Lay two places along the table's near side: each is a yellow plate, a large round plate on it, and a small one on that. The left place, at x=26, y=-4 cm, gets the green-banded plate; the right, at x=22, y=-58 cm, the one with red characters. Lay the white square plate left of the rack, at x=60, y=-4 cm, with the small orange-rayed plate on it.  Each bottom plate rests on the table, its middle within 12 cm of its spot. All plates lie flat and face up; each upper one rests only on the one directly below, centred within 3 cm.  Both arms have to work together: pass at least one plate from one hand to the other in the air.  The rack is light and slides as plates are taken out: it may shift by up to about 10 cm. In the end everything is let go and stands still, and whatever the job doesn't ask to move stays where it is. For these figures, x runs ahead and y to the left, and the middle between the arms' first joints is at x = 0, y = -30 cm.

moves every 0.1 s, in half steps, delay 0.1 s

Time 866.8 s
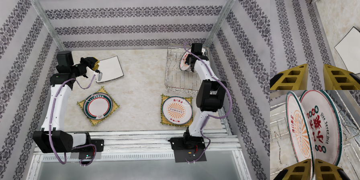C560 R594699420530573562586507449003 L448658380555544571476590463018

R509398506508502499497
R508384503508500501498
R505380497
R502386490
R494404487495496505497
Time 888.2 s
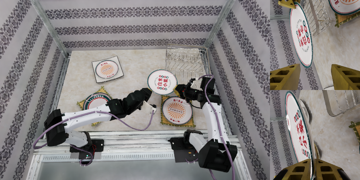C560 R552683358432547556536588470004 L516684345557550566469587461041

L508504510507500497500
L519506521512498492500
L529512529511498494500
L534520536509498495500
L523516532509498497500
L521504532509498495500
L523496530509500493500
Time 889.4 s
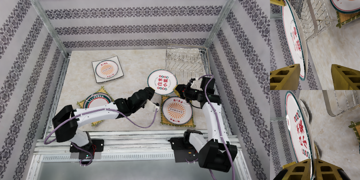C560 R552683358432547556536588469004 L521691351555548568470588462041

L527484523507502493500
L525484521506502491500
L523484518506502491500
L521482518505502493500
L520480516505502493481
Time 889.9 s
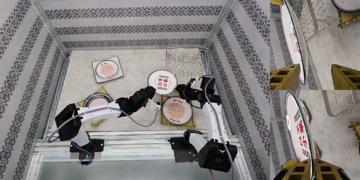C560 R552683358432548556537588469004 L523693353555548568470588463041

L518478515505502493481
L516482513505502493490
L514486513505502495500
L512488510505502495500
L511488506503502494500
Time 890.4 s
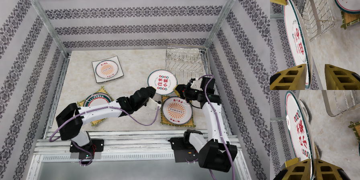C560 R552683358432548556537588469004 L524691354556546568471589464023

L508490503
L504494501
hold
hold
L498504500500500502477
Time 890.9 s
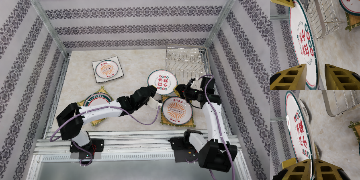C560 R552683358432548556537588469004 L526690355558544569473590465023

L498504500500500502477
L498502500500500502493
hold
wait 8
R500502500498500502534 L500494500502500498497
R500506498496500501534 L502488502
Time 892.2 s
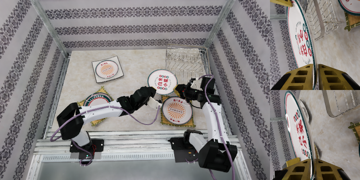C560 R553683358432548556537588470009 L525690355558545568472589465004

R505504495496500499523 L504484503503498494497
R510502490 L504478503504498490497
R519494483 L506476503502496488497
R526484478 L506476503502498488497
R529472473 L506478503502498488497
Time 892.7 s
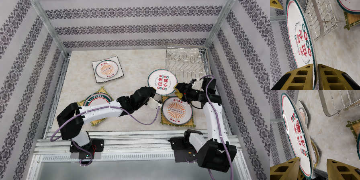C560 R555684357433549556535587467037 L525691355558545568470589466004

R530468469502494498500 L506478503502498488497
R528474468502492498500 L506478503502498490497
R523480472500492500500 L506480503500498490497
R527482482500496502485 L506480503500498490497
R536480494502500502485 L504482503500498490497
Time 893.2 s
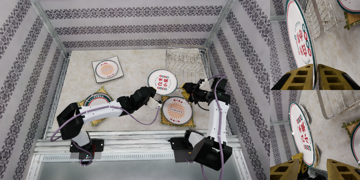C560 R562678354435548558535588467034 L525691355558545568470589466004

R561472512503508505492 L504482503500498490497
R579468526505514505500 L504484503501498492497
R594464534507520505500 L506484491501500494497
R595462537509520506500 L509482481501502496497
R584464533509518506500 L520480457498508498497
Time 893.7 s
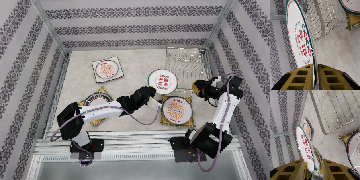C560 R577674358441546566530589465023 L526690355558544568472590466004

R572468533507516507500 L529476436498514500497
R549476523505510505500 L540490407497522504497
R535480518505508505500 L541506391494524511497
R520486512503504505500 L538534395491524517497
R513490508 L537552405489522518497
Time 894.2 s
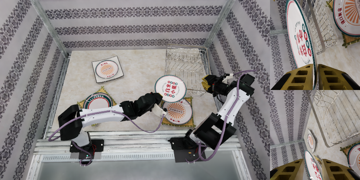C560 R591669364449543574524590464023 L534688340567544560468590470004

R509492506 L538576433486520522497
R507492505 L543602453483518526497
R508494503 L546620478483518530497
R506494503 L546626490483518530497
R504496503 L539614499483516526497
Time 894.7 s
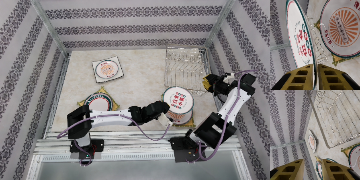C560 R592668364449542575523591465023 L544698331570552549458585469004

L528604503486516522497
L509584506491510517497
L499570504496508513497
L498548498498506510497
L499534496499506506497
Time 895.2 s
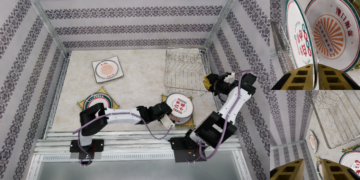C560 R592668365449541575522591466023 L549712332567561542450579465004

L497532495499506508497
L495534495499504508497
L492534497498504510497
L492534497499504508497
L492532497499504508497
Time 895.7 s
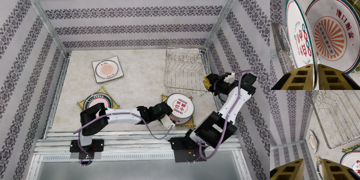C560 R592668365449541575522591466023 L549712331568561541450579466004

L492526499499502508497
L492518499
L492514499
L492512499
L492510499
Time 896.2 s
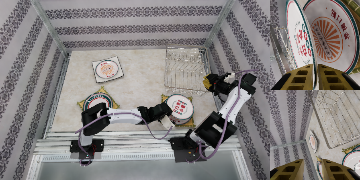C560 R592668365449541575522591465023 L549715331567562540447578467004

L494508499
L496504499
L498502500
L498502500
hold
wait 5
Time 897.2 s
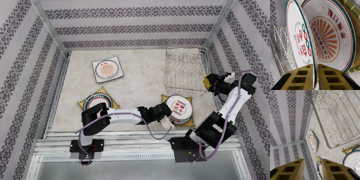C560 R592668365449541575522591465023 L549716331566563540446577466004

hold
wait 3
L504506503
L507516505
L509526506
L511528506
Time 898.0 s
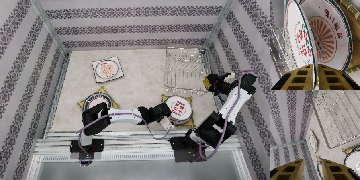C560 R592668365449541575522591465023 L548719331565565539445576466004

L513516506501500492497
L513506504502500490497
L511504504504500489497
L510508502504500490497
L508510501501500492497
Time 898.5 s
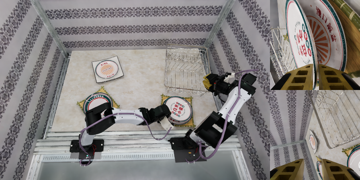C560 R592668365449541575522591465023 L549723332564566539444575465004

L506510501501500492497
L506512501501500492497
L504512501501500494497
L504510501
L502510500
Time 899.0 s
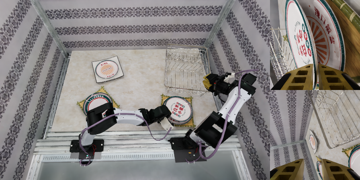C560 R592668365449541575522591465023 L550725332566564540446577466004

L500510500
L500510500
L500508500
L498506500
L498506498
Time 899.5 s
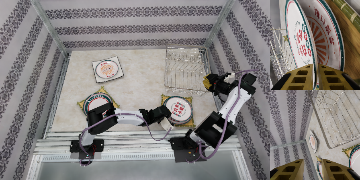C560 R592668365449541575522591465023 L550725332567563540447578466004

L498504500
L498504500
L498504500
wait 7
L498498500500500502516
L498494500500500502516
L493490495500500502512
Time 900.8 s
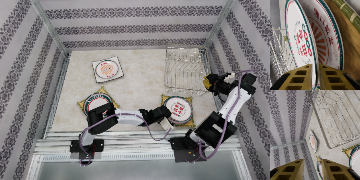C560 R592668365449541575522591465023 L550726332567563540447578466012

L485484491
L474478483
L463468477
L452458471
L452450470
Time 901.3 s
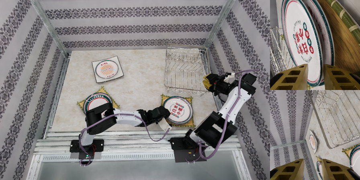C560 R592668365449541575522591465023 L546727331566564540446577466019

L460430473501500496523
L468416474501500494523
L470400475501500496513
L466392472
L464398472
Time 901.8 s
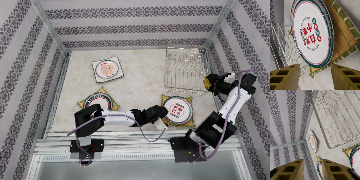C560 R592668365449541575522591465023 L540716329567563540447578466042

L470402475
L479414478
L483426483
L486442485
L490452486
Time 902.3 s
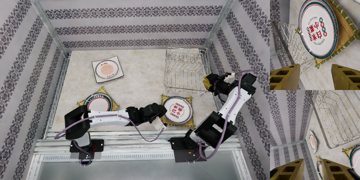C560 R592668365449541575522591465023 L536706326566564539446577466042

L496454487
L498450487503498494500
L500448490503498492500
L502448490503498492500
L501452494503498492500
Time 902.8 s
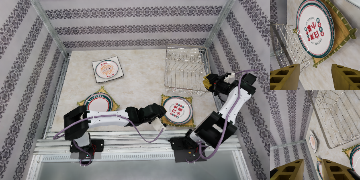C560 R592668365449541575522591465023 L535705325565565538444576465042

L500468500
L496492501
L496506501
L498508500
L500506500
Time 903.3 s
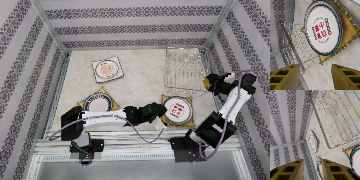C560 R592668365449541575522591465023 L535700324567563540447578466042

L500504500
L502504500
L502504498
L502504500
L502504498
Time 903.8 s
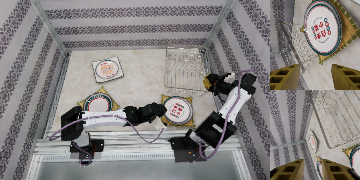C560 R592668365449541575522591465023 L535700325567563540447578466042

L502504500
L500504500
L500504500
L500504500
L500504500
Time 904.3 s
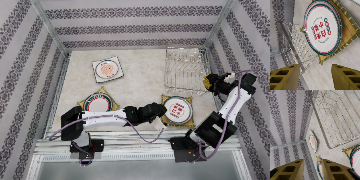C560 R592668365449541575522591465023 L535700325567563540447578466042

hold
hold
hold
hold
hold
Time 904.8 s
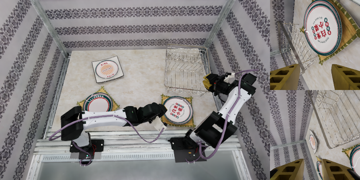C560 R592668365449541575522591465023 L535700325567563540447578466042

done
